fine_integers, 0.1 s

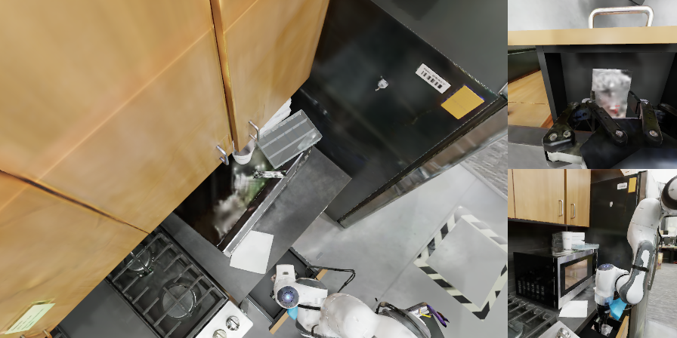R 381 198 -46, 10 -8 -99, -39 91 -11, 59. Camera 437 300 1589, 26 -10 -96, -37 -93 0
38084,19762,-4563,-6231,29963,-1558,5927

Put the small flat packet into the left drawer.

38800,20738,-7701,-6384,29777,-1330,1966
